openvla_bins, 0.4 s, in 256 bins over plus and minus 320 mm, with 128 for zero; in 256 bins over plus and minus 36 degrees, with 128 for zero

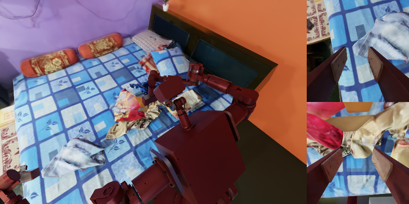R -22 27 1217, -5 58 81, 84 -41 34, 48. L -700 404 830, -24 18 95, 94 -21 28, 33. Camera 1127, 1 -62 -78

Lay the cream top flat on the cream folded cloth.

130 146 161 128 127 128 166 128 128 128 128 128 128 117
